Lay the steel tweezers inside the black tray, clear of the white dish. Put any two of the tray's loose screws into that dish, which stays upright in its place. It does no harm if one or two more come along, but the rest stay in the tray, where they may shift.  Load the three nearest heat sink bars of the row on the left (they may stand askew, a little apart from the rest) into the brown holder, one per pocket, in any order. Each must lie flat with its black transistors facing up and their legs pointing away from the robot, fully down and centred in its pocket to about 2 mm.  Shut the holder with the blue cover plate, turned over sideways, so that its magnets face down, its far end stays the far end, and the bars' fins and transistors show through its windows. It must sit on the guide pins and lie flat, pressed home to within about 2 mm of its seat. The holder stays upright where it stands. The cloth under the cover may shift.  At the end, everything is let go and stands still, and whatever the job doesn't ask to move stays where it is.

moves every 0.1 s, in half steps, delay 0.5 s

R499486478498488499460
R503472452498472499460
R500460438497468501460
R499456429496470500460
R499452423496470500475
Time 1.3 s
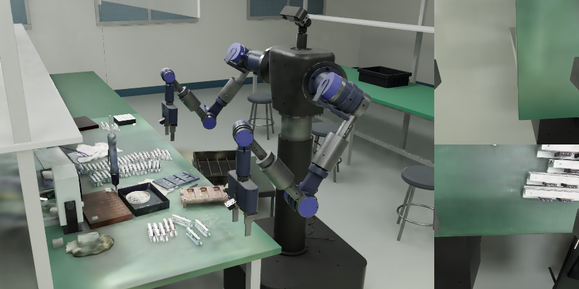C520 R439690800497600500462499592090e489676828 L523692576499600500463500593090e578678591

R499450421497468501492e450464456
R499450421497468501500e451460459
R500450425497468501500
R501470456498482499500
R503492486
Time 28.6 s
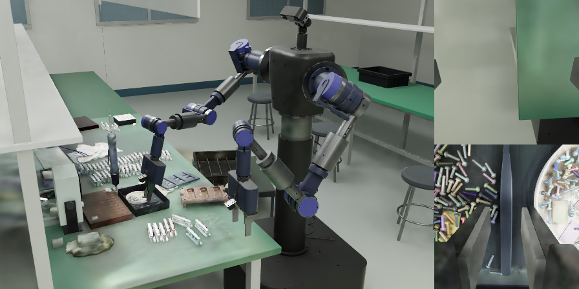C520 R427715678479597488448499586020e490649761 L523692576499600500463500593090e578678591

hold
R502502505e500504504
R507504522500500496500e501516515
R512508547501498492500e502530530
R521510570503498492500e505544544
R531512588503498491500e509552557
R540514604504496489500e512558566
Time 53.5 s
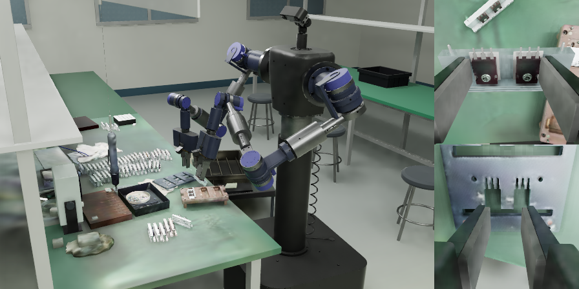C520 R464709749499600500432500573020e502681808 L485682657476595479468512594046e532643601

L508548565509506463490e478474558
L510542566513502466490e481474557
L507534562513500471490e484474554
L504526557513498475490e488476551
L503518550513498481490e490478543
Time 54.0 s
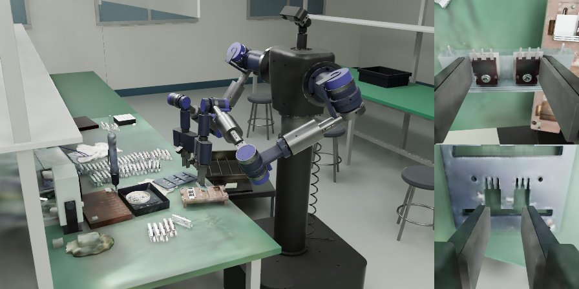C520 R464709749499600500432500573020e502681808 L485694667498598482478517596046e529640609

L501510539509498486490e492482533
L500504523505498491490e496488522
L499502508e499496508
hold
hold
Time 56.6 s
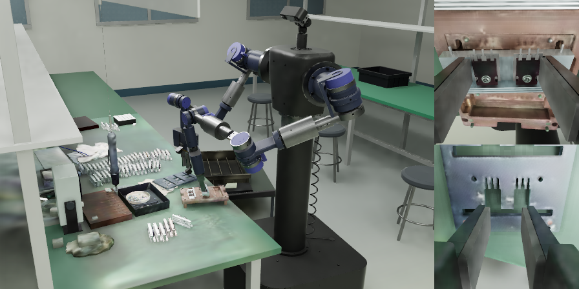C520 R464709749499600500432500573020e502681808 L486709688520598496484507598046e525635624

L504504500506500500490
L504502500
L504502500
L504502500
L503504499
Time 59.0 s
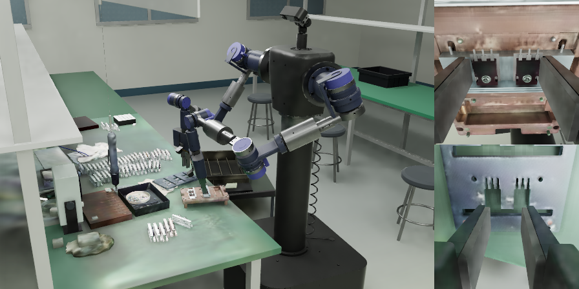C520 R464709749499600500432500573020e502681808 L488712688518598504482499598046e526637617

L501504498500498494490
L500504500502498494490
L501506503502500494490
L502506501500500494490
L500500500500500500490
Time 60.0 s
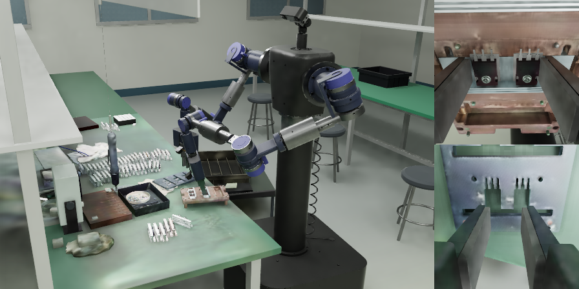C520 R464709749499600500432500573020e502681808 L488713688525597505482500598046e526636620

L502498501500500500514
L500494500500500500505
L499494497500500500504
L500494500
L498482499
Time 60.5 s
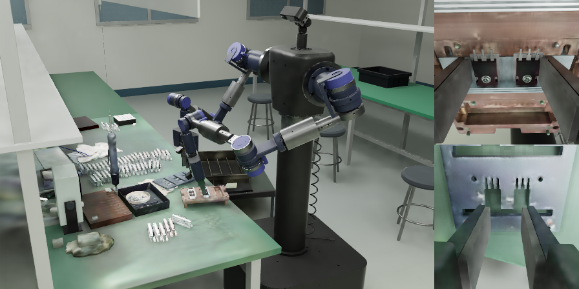C520 R464709749499600500432500573020e502681808 L488713688525597505482500598046e526636620

L496468499
L494436500
L492410499
L488436485491492512500
L488470474485484524500
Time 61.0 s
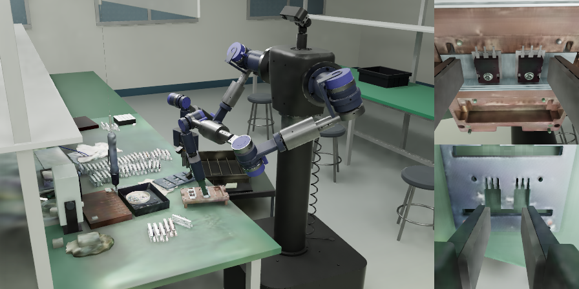C520 R464709749499600500432500573020e502681808 L488712688525597505482500598058e525635620

L491478467484484526500
L489476460484484526500
L487474459483484528500
L489474462481484527500e496482477
L491486478490492515500e496484488
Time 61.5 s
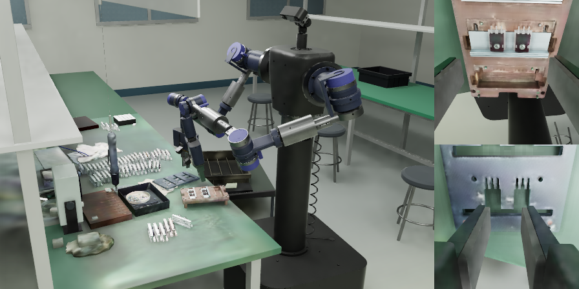C520 R464709749499600500432500573020e502681808 L486696687519598502477502597058e522629617

L496496492
hold
hold
hold
L498508493496496500500e501502503
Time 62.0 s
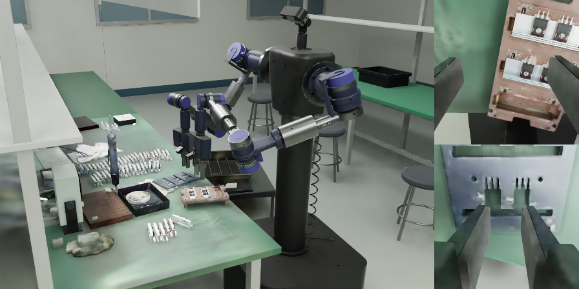C520 R464709749499600500432500573020e502681808 L483690677497599488461510592058e522627610

L492526476487488506500e504510508
L487548455477480515500e509522510
L484562439469472525500e512530513
L482566427464468534500e515536518
L481560425462470539500e518542521
L485550432464474544500e521544523
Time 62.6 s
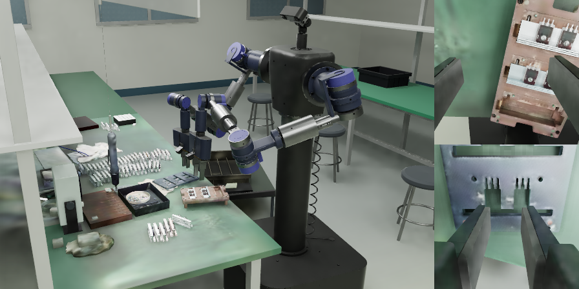C520 R464709749499600500432500573020e502681808 L482691674495599485458512590058e523628609

L486538446469478548500e521542523
L489526460476486549500e520538520
L495516475482492542500e520532516
L499510485488494532500e516526514
L500504494493498519500e509516510
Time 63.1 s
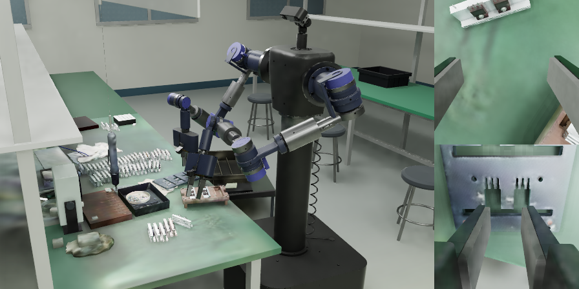C520 R464709749499600500432500573020e502681808 L477706656475584452430519569058e526636613

L501502498498500506500e503506503
hold
hold
hold
hold
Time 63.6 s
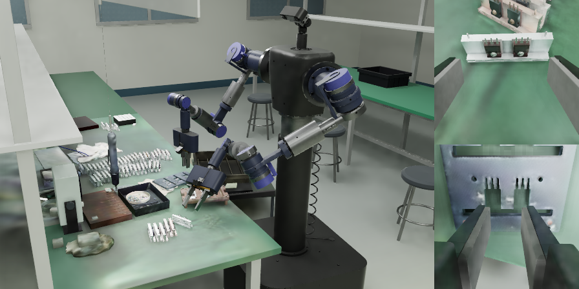C520 R464709749499600500432500573020e502681808 L475711648454560435419501558058e531644618

L491516490e501504496
L476544468e506508485
L475546465e506508485
L489522479e503504492
L498504495
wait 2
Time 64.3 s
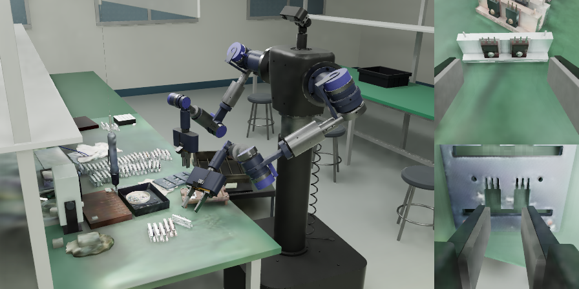C520 R464709749499600500432500573020e502681808 L473714647453559435419500558058e531645618

hold
L497502497e501500498
L491508490499502502500e500500494
L489508490e501500492
L494504493e500500494
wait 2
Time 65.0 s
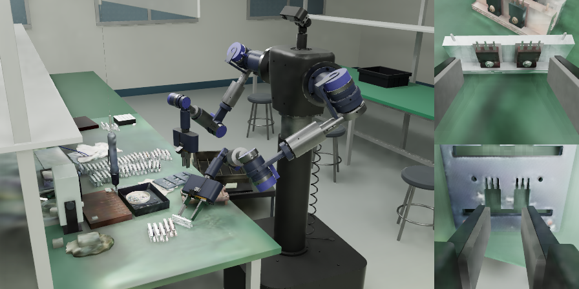C520 R464709749499600500432500573020e502681808 L470719642453559434418500558058e532646615

hold
hold
L499500497e500498496
L498500495e500498496
L498500495e500498496
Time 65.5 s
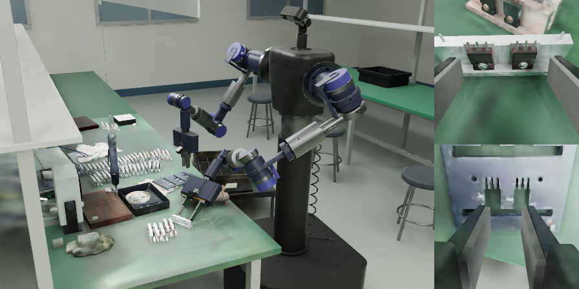C520 R464709749499600500432500573020e502681808 L469720641452559435419500559058e532646615

Le499500497
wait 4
L500500500500502500469
L500500500500502500469
L498500499500500500482
L500500500500500500482
L501500503500500500482
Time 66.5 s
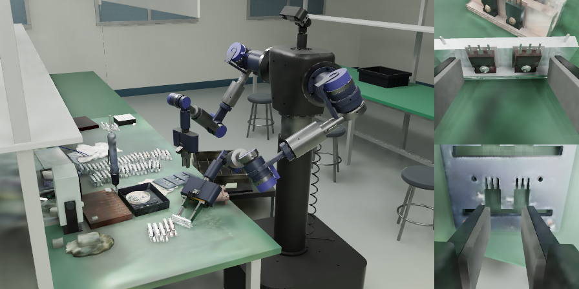C520 R464709749499600500432500573020e502681808 L469720641452559435419500559058e532646614

L500494500
L500488500
L502474505
L507462511
L511468517507506486490
L515478523514512473490
L519478528517512472490
L522476532517510470490
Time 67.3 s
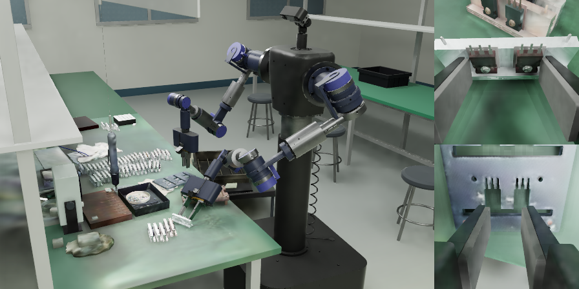C520 R464709749499600500432500573020e502681808 L469719641452559435420500559046e532646614

L523474536517510470490
L524472539517512470490
L526470539517512472490
L527468542517510472490
L528466545517512470490
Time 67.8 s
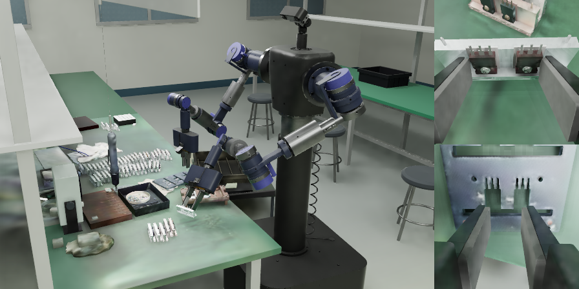C520 R464709749499600500432500573020e502681808 L473711647459573445425509566046e529640608

L528466545517512470490
L529466543517510472490
L529466543517512470490
L527468542517512470490
L527468542517510470490
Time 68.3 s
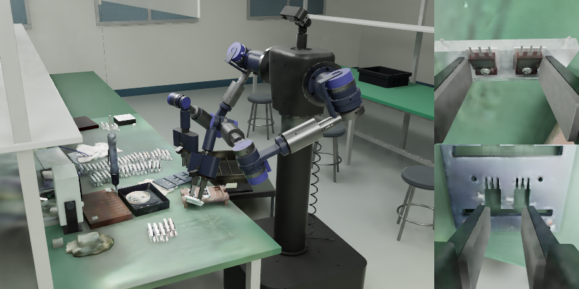C520 R464709749499600500432500573020e502681808 L481703657478590462437517576046e526634606

L514482525510506485490
L504494508
L500500500
hold
hold
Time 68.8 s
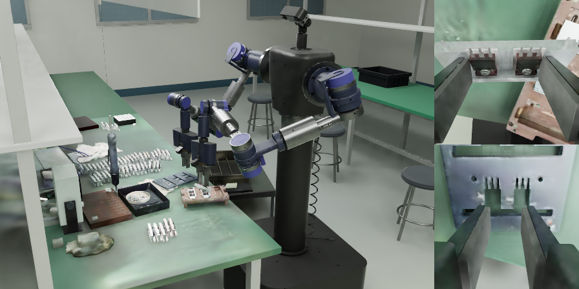C520 R464709749499600500432500573020e502681808 L488695669501598479452519586046e524630608

L505504504500502494490e500500506
L516518514503508482490e497500520
L528530529508514467490e496500535
L537534544514516456490e495500547
L544530555522516453490e497500554
L541522562527516455490e499500555
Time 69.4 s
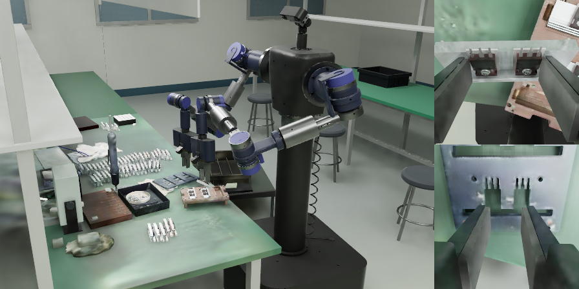C520 R464709749499600500432500573020e502681808 L489693671506598482455519587046e523629610

L535514562529512462490e500498551
L527506553526506471490e500498540
L515502533516502485490e502500524
L506502513506500496490e501500509
hold
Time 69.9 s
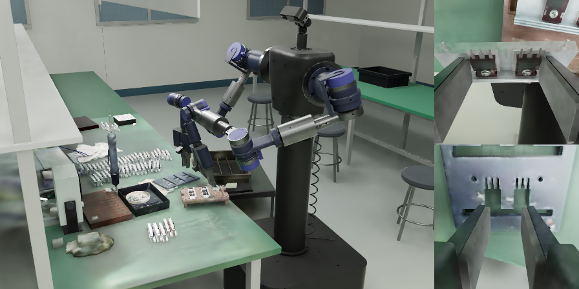C520 R464709749499600500432500573020e502681808 L498701681538592491475519595046e522629620

hold
hold
hold
L497512501e500496506
L493536502e498490512
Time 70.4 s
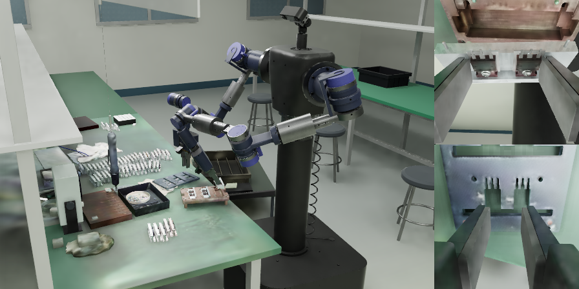C520 R464709749499600500432500573020e502681808 L503702691553584503482508598046e522628628

L492540499e498492510
L494518498e499496504
L498504499
hold
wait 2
L502504501
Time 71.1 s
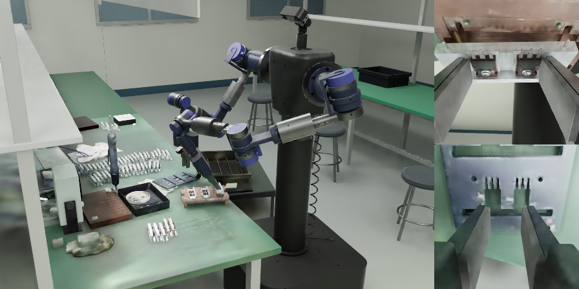C520 R464709749499600500432500573020e502681808 L502708690554584503482507598046e522627629

L502506501
L499506502
L499506502501500503490
L500506504e498498495
L502504507
L499504502502500501490
L501506498504500500490
L500504500
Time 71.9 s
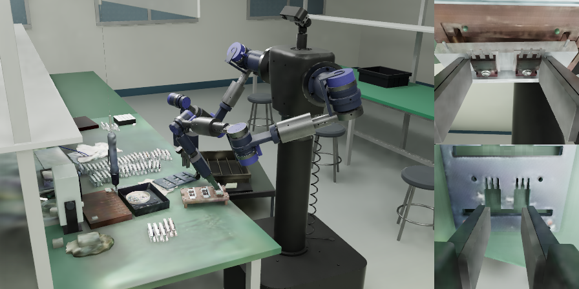C520 R464709749499600500432500573020e502681808 L502709691553585503482507598046e522627630

L500504500506500502490
L501506498510500502490
L503504499506500500490
L504502500
L506500500
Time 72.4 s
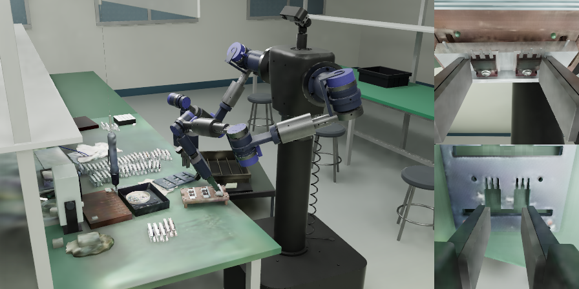C520 R464709749499600500432500573020e502681808 L502710692552585505483505598046e522628629

hold
L502504501
L502506501e497494497
L503504499e497492497
L500500500
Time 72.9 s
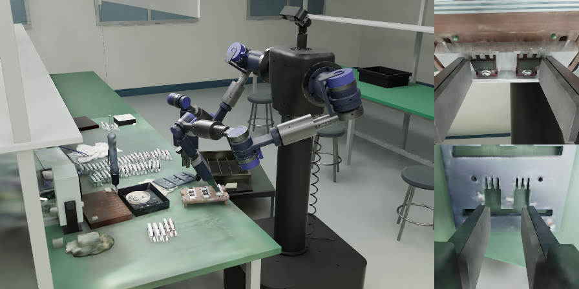C520 R464709749499600500432500573020e502681808 L502711691551585509482500598046e522629625

hold
L501500498
hold
hold
L502498501500498500490
